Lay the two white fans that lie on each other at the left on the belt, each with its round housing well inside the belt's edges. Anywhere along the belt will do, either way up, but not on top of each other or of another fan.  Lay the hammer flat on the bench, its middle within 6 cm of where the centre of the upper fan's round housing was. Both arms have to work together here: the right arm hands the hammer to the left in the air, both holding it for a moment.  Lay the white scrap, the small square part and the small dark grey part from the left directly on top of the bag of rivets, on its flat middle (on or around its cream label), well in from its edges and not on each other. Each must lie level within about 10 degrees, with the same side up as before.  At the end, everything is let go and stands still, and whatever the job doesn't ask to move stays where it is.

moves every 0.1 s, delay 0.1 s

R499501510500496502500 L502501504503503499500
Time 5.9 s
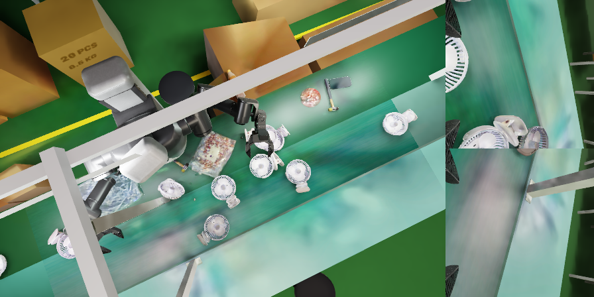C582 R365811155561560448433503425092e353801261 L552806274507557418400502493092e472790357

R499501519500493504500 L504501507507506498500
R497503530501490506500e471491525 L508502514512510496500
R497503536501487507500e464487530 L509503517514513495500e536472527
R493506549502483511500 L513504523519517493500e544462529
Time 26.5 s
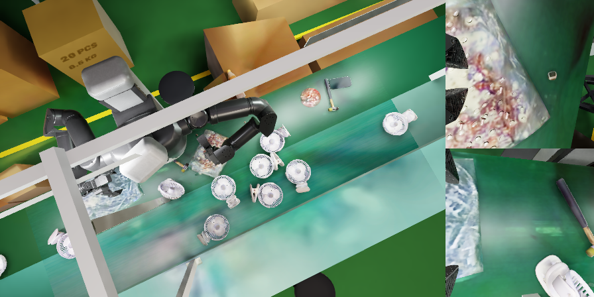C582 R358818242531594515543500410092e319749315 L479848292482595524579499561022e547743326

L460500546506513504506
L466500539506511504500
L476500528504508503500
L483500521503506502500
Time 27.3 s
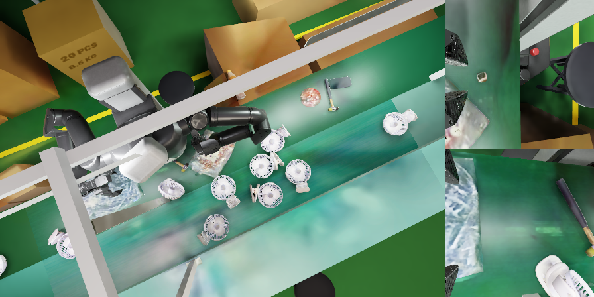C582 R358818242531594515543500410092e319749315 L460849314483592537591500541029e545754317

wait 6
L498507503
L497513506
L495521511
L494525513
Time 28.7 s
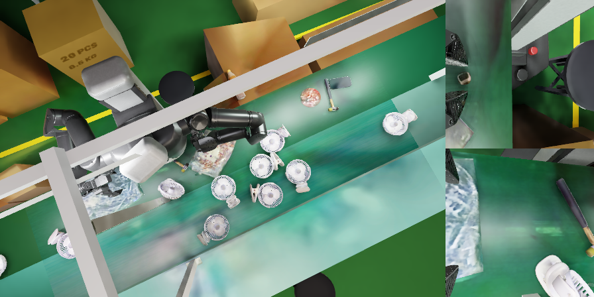C582 R358818242531594515543500410092e319749315 L457859319483591537591501541029e542759315

L500503500
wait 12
L501501499
L501500499
hold
hold
L500500499500500499471
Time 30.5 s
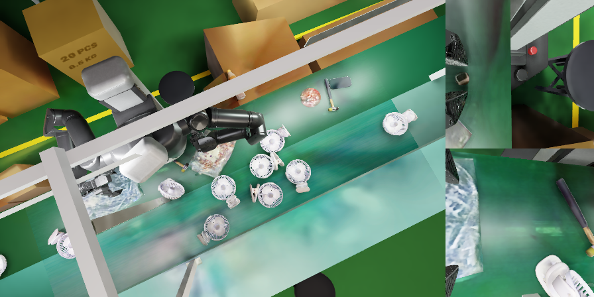C582 R358818242531594515543500410092e319749315 L456860319483591537591501541029e542760315

L500500499500500499471
L500500500500500500479
L501500500500500500486
L501500500500500500486
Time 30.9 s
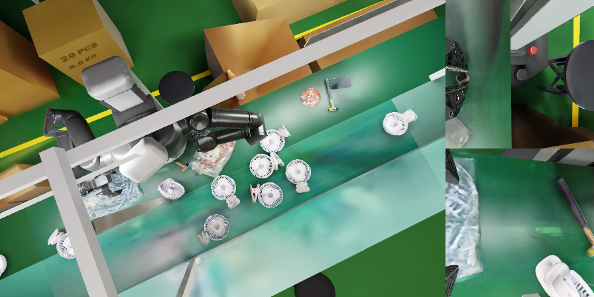C582 R358818242531594515543500410092e319749315 L456860319483591537591500541015e542760315

L501500500500500500486
hold
L500500499
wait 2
L501493496
L503486493
L509478482500494500490
L514475472500488500490
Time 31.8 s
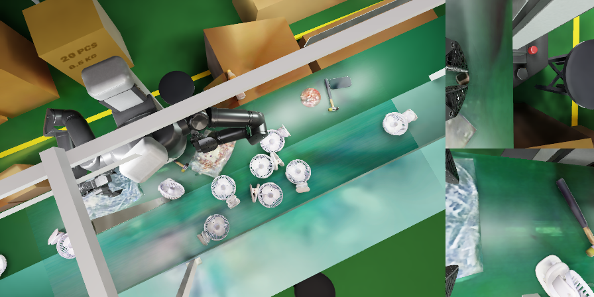C582 R358818242531594515543500410092e319749315 L458856318483591537590500543015e543757316

L522482460499479500490
L526490455498473500490
L531494452498471498490
L531494453499471498490
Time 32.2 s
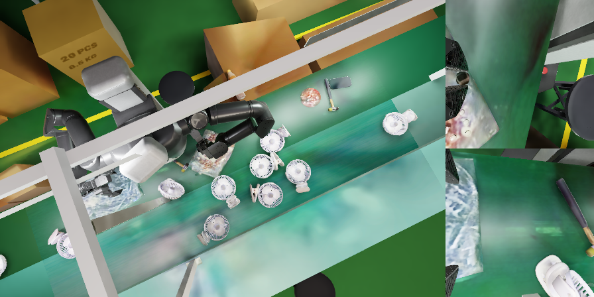C582 R358818242531594515543500410092e319749315 L466850304471591531573500568015e546747325

L530496455499472499490
L530498456499473499490
L519508473499484499490
L509518488499495499490
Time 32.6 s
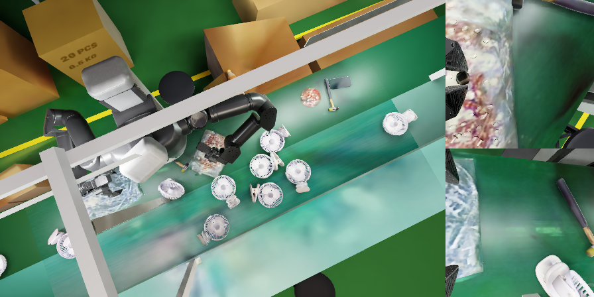C582 R358818242531594515543500410092e319749315 L476849287463591518544500590015e546741331

L500518500
L499514503
L499507503
L499503503
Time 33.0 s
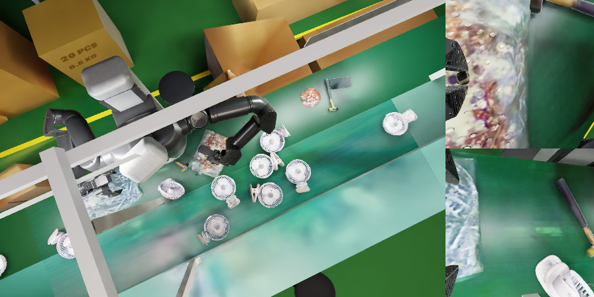C582 R358818242531594515543500410092e319749315 L478854285463591516541501591015e546743328

L498501502501500500514
L498500502501500500510
L498500503500500500508
L499500502
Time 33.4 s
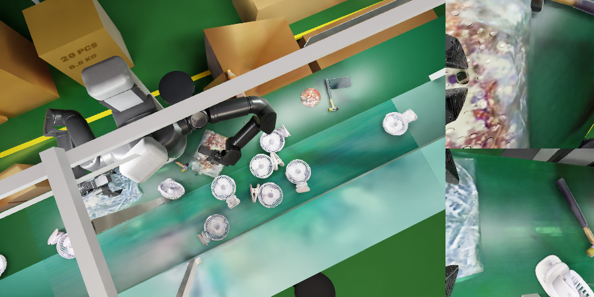C582 R358818242531594515543500410092e319749315 L478855285463592517541500591021e546743328

hold
hold
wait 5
L500492500
L500484500
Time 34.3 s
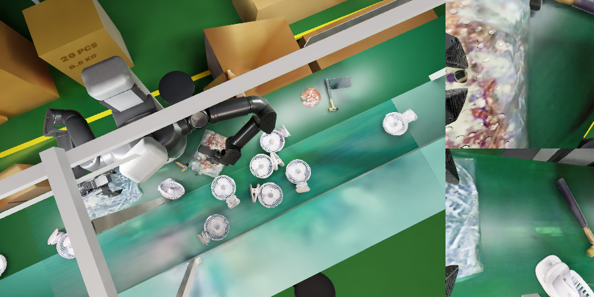C582 R358818242531594515543500410092e319749315 L478855286463592517541500591023e546743328

L514481506499500498500
L528482512497500495500
L545491521496499491500
L554498527494499489500
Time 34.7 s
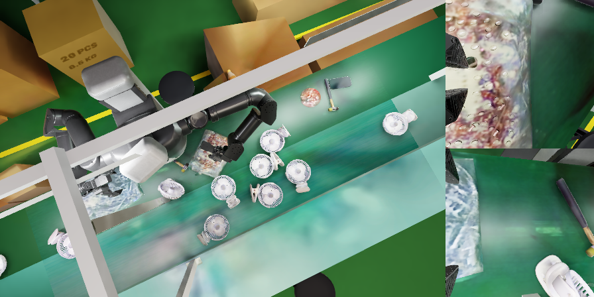C582 R358818242531594515543500410092e319749315 L485848290468593515542500591023e543737340

L559501532495499488505
L560502535496498488505
L560502534495498488506
L561502535495499488500
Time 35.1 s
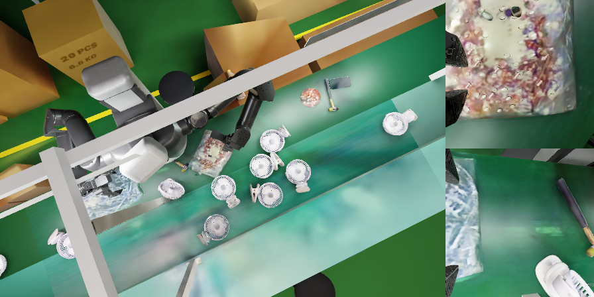C582 R358818242531594515543500410092e319749315 L507848302484598507542501591027e534726358

L553501531496499490500
L546501527497499491500e478490522
L534500520498499494500e483495516
L525500514498499496500
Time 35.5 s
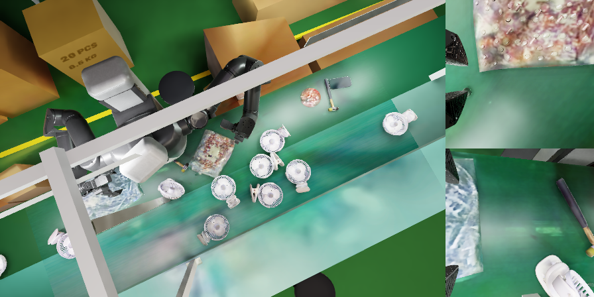C582 R358818242531594515543500410092e319749315 L527849314497600501542500591029e525719368

L513500506
L505500502
hold
hold
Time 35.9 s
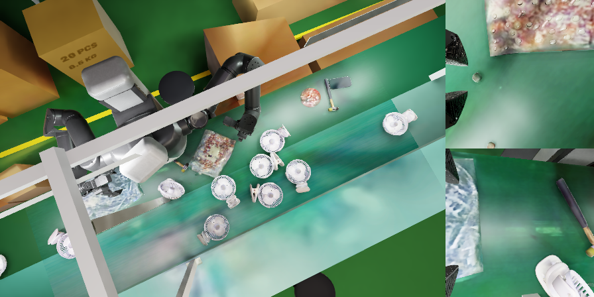C582 R358818242531594515543500410092e319749315 L531849316500600500541500591029e523719370

L501508499
L501515499
L501522499
L500524499
L500520500
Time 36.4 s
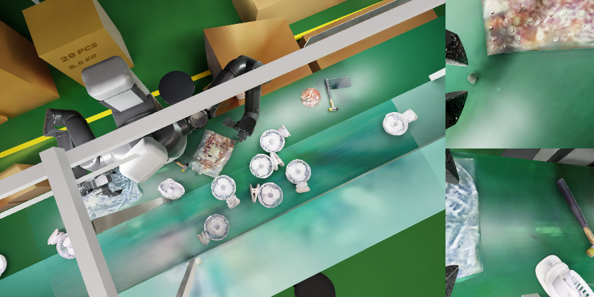C582 R358818242531594515543500410092e319749315 L532855316500600500541500591029e526721367

L499514501
L500507500500500500471
L500502499500500500471
L501500499500500499479
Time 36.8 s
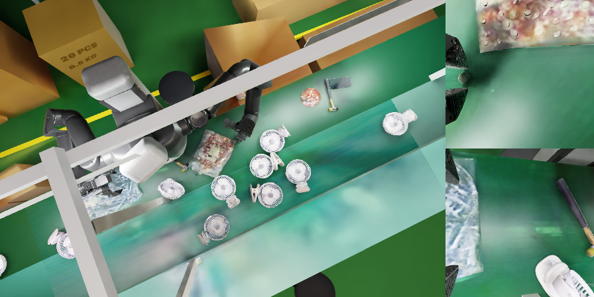C582 R358818242531594515543500410092e319749315 L531860316499600500542500591017e529724365

L501500499500500499488
L500500499500500500488
L500500499500500500488
hold
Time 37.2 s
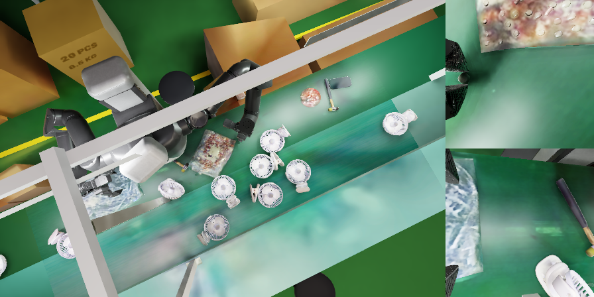C582 R358818242531594515543500410092e319749315 L531860316500600500541500591013e528724365

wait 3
L500493500
L500486500
L491479495500502500490
L481476490500504500490
L462483480499508501490
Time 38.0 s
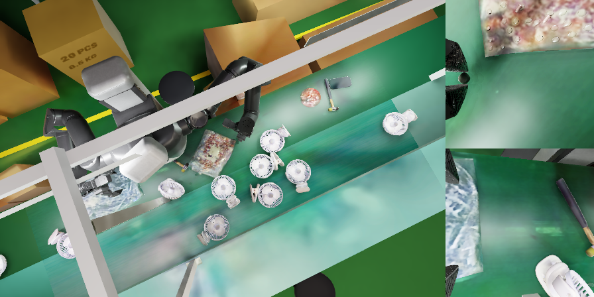C582 R358818242531594515543500410092e319749315 L530854315501600500543499590013e527723367

L451490474499510501490
L441494471500512502490
L439494470500513501490
L439494469499513501490
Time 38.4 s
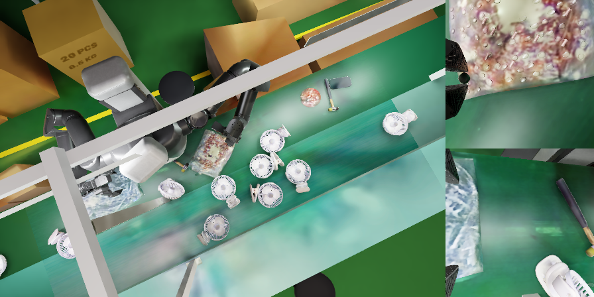C582 R358818242531594515543500410092e319749315 L512850305502600501555499583013e530725363

L438494470500513502490
L446498475500511502490
L454502478500510502490
L473511491500506502490
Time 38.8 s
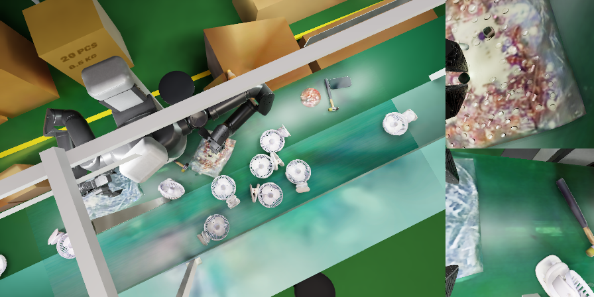C582 R358818242531594515543500410092e319749315 L492849292502600500567499574013e541736346

L488517498500503502490
L499517504
L500512503
L499506503
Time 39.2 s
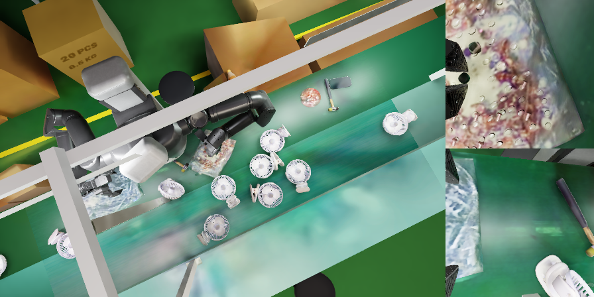C582 R358818242531594515543500410092e319749315 L487854290500600499570500571013e545741335

L499503502
L499501501500500500514
L500501502500500500510
L500501502501500500508
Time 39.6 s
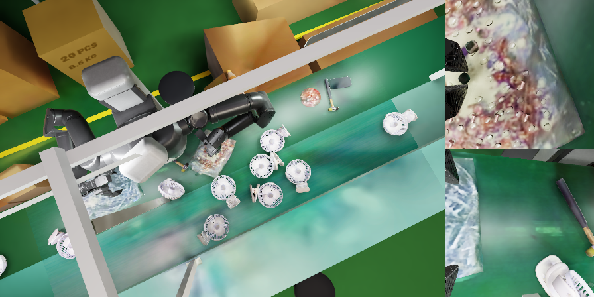C582 R358818242531594515543500410092e319749315 L487855291500600499570500571017e545742334

L499501502
hold
hold
hold
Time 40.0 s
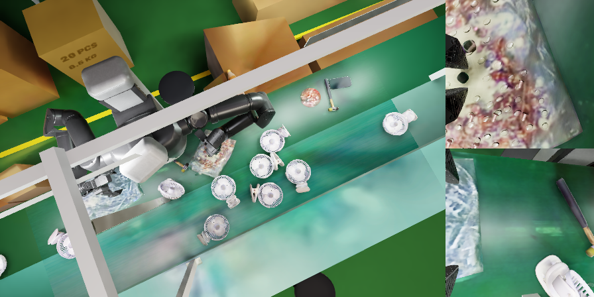C582 R358818242531594515543500410092e319749315 L487855291500600500570500571021e545742334

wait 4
L500492500
L500484500
L513475500499504499500
L527472500498508498500
L548474500497513495500
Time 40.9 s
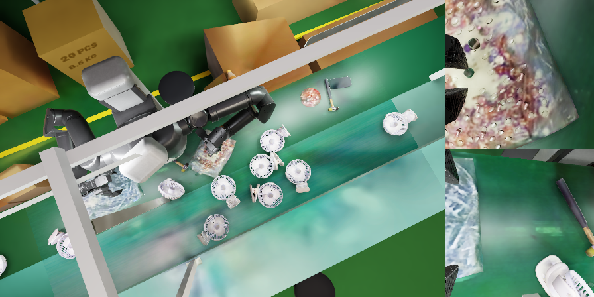C582 R358818242531594515543500410092e319749315 L490848293500600501574499568021e542738342

L560476500496517493500
L570477501496518492500
L571477501496518492500
L572477501496519492500
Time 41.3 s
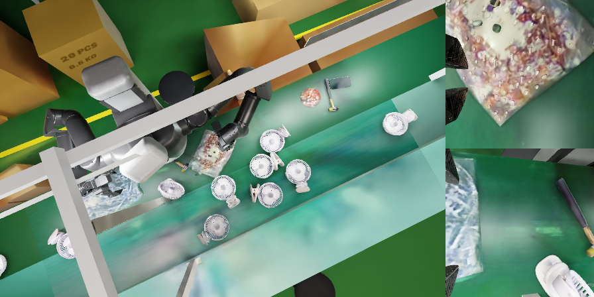C582 R358818242531594515543500410092e319749315 L507840295506600498587496549021e534729359

L570477503497519492500
L570476504497518491500
L569476504497518492500e482501518
L565479504497518493500e482498517
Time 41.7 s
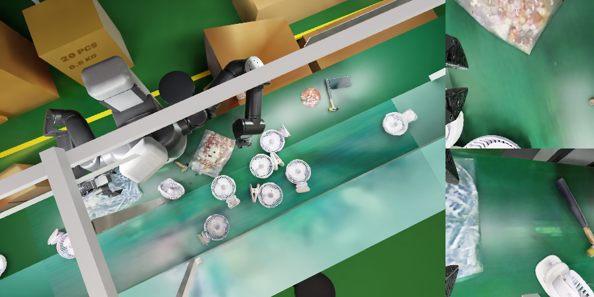C582 R358818242531594515543500410092e319749315 L534832297514599490597489522021e526724367

L540486502498511495500
L538488505499512496500
L551492506498519495500
L565494512498521493500
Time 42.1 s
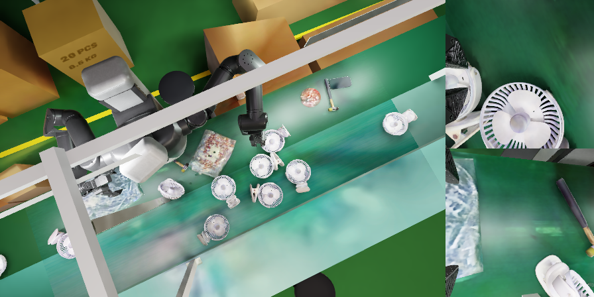C582 R358818242531594515543500410092e319749315 L558825298519596481598480497021e521721371

L561501508500519494500
L563504501501516495500
L552512502500510497500
L543519513500504498500
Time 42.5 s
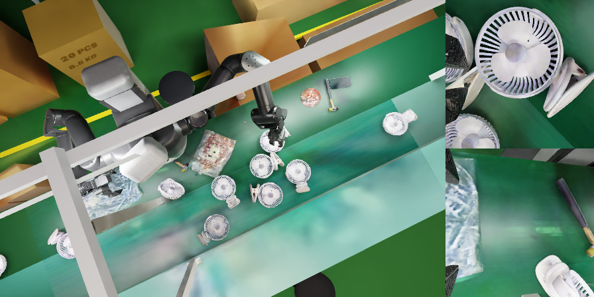C582 R358818242531594515543500410092e319749315 L584825298522594474591471472021e523716369

L525520518501501500506
L516516517501500501506
L506509509
L502504505
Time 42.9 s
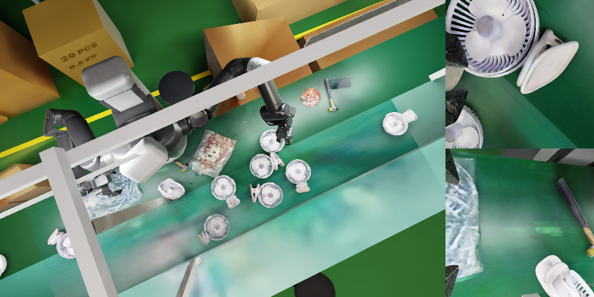C582 R358818242531594515543500410092e319749315 L594831303522594473590470469026e527719366

hold
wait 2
L500509499
L501517498499500501500
L502525497
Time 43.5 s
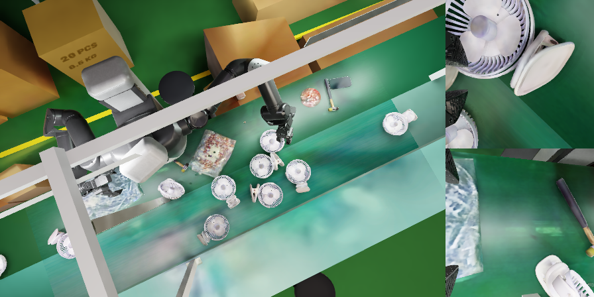C582 R358818242531594515543500410092e319749315 L594833303521594473590471469027e528720365

L504529497499500501500
L504525496
L505519498
L504510499500499500474
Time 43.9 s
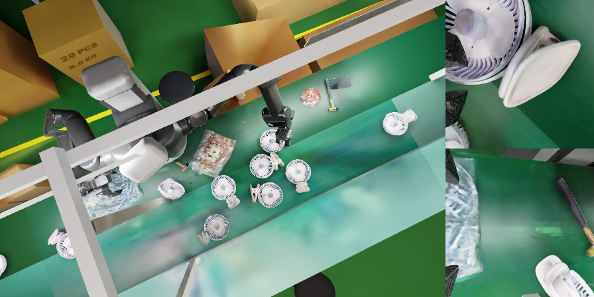C582 R358818242531594515543500410092e319749315 L595842302520594472591472469027e532724361

L501503499500499500474
L501499499500500500481
L501499500500500500487
L501499500500500500487
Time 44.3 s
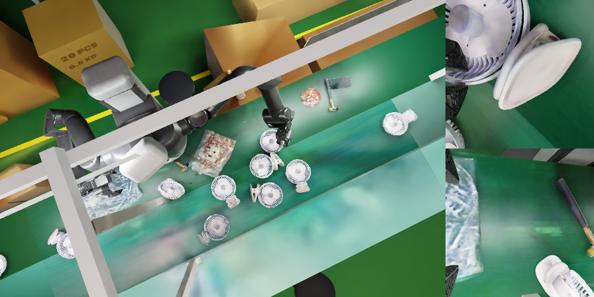C582 R358818242531594515543500410092e319749315 L595845302520594473591472469014e533725360

L501500500500500500487
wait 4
L501491500
L501483499
L502467498
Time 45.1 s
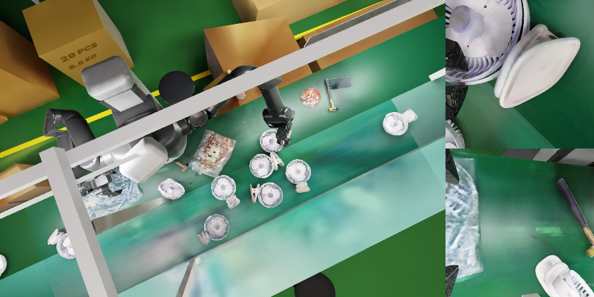C582 R358818242531594515543500410092e319749315 L595843302519594473591473469014e532724361

L501456498499500499488
L495445492499499499488
L487440487500499499488
L471450471499499499490
